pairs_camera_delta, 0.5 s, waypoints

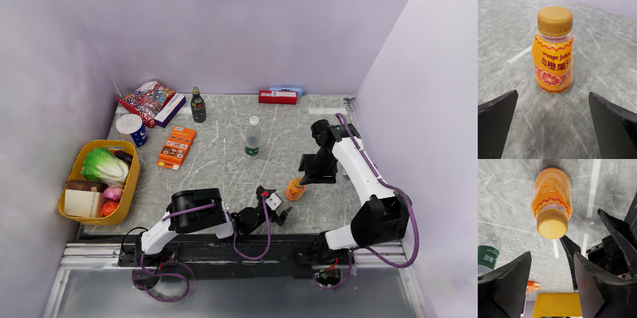R 225 60 909, -3 52 85, -5 85 -52, 50. L 158 149 968, 77 -53 36, 64 67 -39, 86. Camera 960, 2 -53 -85

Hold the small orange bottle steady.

done
